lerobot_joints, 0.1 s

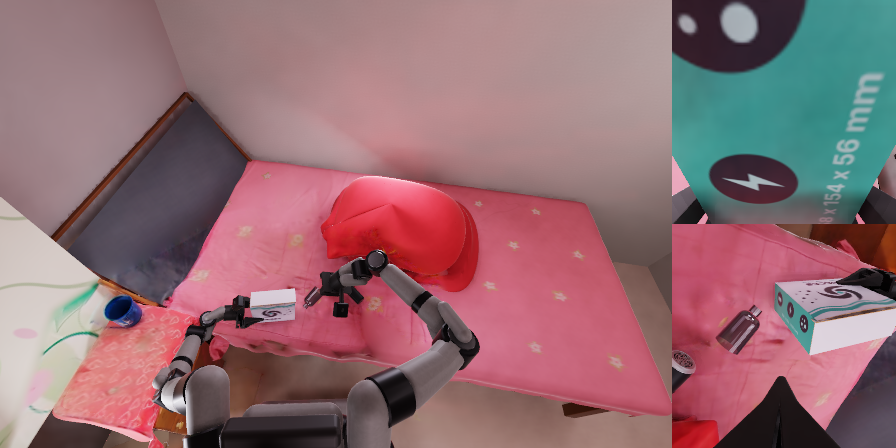R joints -56 52 -53 -103 -40 -56 -42, 416 -61 259, 5 48 -88, -14 87 47, 0. L joints -13 38 -24 -57 29 -36 -79, 438 185 53, 11 -95 -27, -99 -12 -1, 56. Camera -41 -69 1214, 62 -3 -79, -3 -100 2
{"right_j1.pos": -56.1, "right_j2.pos": 52.2, "right_j3.pos": -52.7, "right_j4.pos": -103.3, "right_j5.pos": -39.7, "right_j6.pos": -56.0, "right_j7.pos": -41.9, "right_grip.pos": 0, "left_j1.pos": -13.4, "left_j2.pos": 38.0, "left_j3.pos": -23.9, "left_j4.pos": -57.1, "left_j5.pos": 29.2, "left_j6.pos": -36.5, "left_j7.pos": -79.4, "left_grip.pos": 63}

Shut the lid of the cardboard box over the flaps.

{"right_j1.pos": -56.4, "right_j2.pos": 55.3, "right_j3.pos": -52.0, "right_j4.pos": -104.2, "right_j5.pos": -39.7, "right_j6.pos": -57.0, "right_j7.pos": -40.2, "right_grip.pos": 0, "left_j1.pos": -13.8, "left_j2.pos": 38.5, "left_j3.pos": -24.8, "left_j4.pos": -57.1, "left_j5.pos": 28.2, "left_j6.pos": -35.6, "left_j7.pos": -78.4, "left_grip.pos": 58}
